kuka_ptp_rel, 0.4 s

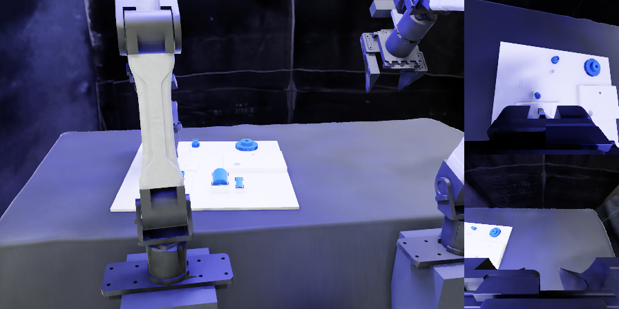R joints 0 73 71 -43 0 1, 330 -249 209, 70 0 -71, -1 -100 -1, 74. L joints 4 107 74 -31 15 3, 402 233 46, 44 -24 -87, -10 -97 22, 10. Camera -576 231 441, 92 -13 -38, -14 -99 0

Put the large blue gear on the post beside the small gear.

L: PTP_REL {A1 -0.21, A2 0.68, A3 0.18, A4 -0.38, A5 -0.67, A6 -0.14}
L: GRIP(0.0)
